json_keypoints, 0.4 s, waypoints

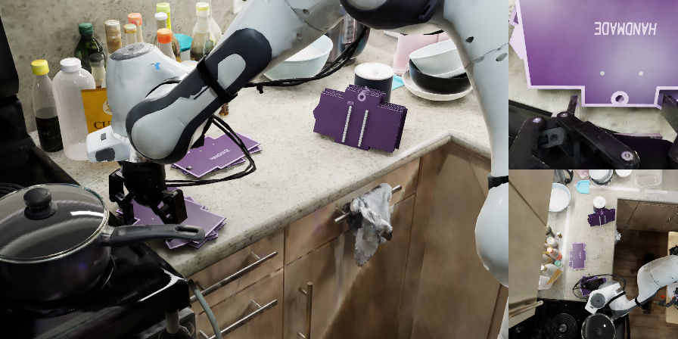R 636 181 17, 0 1 -100, -93 -36 0, 88. Camera -243 638 764, 66 -52 -54, -62 -78 0
{"arm": {"points": [636.1, 180.2, 137.4, 686.9, 200.0, 17.5, 585.5, 161.5, 17.3]}}

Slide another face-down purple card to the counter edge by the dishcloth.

{"arm": {"points": [636.9, 179.9, 135.3, 686.7, 198.8, 15.4, 587.4, 161.2, 15.2]}}
